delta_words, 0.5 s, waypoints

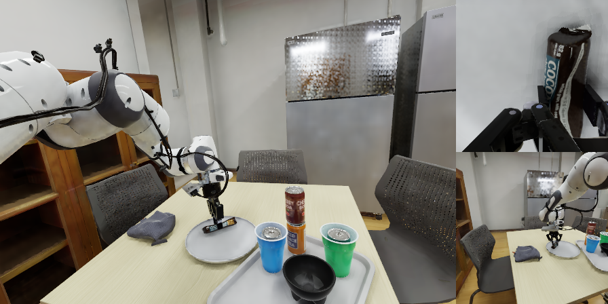R -85 474 772, 8 98 -20, -38 21 90, 37. Camera 501, -2 24 97, 100 10 0

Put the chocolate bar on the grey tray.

R left 7 up 36 near 16 tipaway 0 close 1
